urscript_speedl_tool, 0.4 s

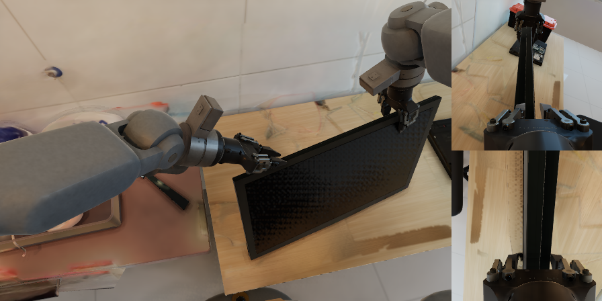R 433 651 415, 35 93 -5, -40 20 89, 50. L 119 589 285, 81 57 15, 38 -31 -87, 25. Camera 927, 0 89 46, 100 0 0

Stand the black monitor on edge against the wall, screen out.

speedl(in_tool([0.000, -0.001, 0.000, 0.00, 0.00, 0.00]), a=5) # right
rq_move(206) # right
speedl(in_tool([-0.002, 0.000, 0.000, -0.02, -0.07, 0.00]), a=5) # left
rq_move(145) # left
